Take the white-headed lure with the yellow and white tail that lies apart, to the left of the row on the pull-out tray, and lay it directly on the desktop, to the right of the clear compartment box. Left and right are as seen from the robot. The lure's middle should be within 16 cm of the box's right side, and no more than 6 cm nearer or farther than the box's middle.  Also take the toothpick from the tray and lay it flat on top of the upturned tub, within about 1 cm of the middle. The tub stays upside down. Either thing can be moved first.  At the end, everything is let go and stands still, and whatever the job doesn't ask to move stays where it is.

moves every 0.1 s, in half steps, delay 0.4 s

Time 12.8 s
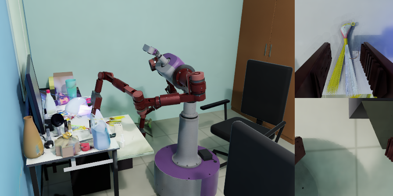C519 R482821807485599498471498596092e567699837 L403688684476597492466500594030e488636632

L544496483495550495500
L554500478496552493500
L563502476496554493500
L565502475495554495500
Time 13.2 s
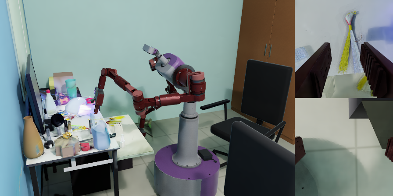C519 R482821807485599498471498596092e567699837 L409681682476597493481502598030e487634624

L563502474493554494500
L563502474494554492500
L565500475496554493500
L565500475496554493500
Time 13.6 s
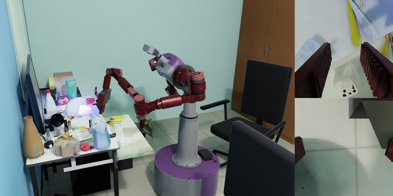C519 R482821808485599498471498596092e567699837 L421681678479598499521506598030e490637612

L563502474496554493500
L563502476495554495500
L565502475493554494500
L565500475494554492500e518520474
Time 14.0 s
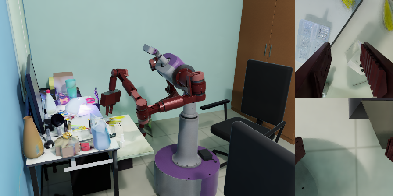C519 R482821808485599498471498596092e567699837 L435681673484599503559508580030e493639602

L565500475496554493500e519522476
L562504478496554493500
L560504478493554494500
L552506479493554494500
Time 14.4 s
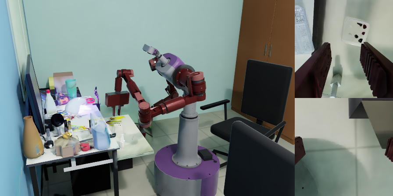C519 R482821808485599498471498596092e567699837 L448681668490599504587507549030e497641593

L542510483496554493500
L537520486497536495500
L537530486499520498500
L535550487498508499500e529548487
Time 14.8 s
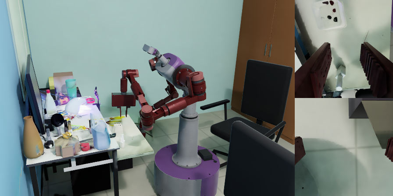C519 R482821808485599498471498596092e567699837 L461681664496600502600504509030e501644589

L530566490e534558491
L523576494
L516580494
L514574494
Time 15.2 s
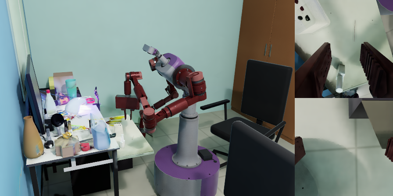C519 R482821808485599498471498596092e567699837 L469687661499600501599501485030e504647585

L512564495
L507546496e526540503
L507534498e521536506
L504520499
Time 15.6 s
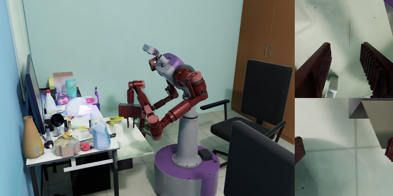C519 R482821808485599498471498596092e567699837 L473702659499600500599501485030e511657583

L502506501
hold
hold
L500510500501500498494
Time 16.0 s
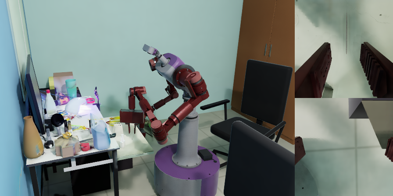C519 R482821808485599498471498596092e567699837 L475711658499600500599500485030e515664582

L502518501501500498494
L501530502500498500487
L501538502500498500487
L502534501500500500494
L502524501e515524506
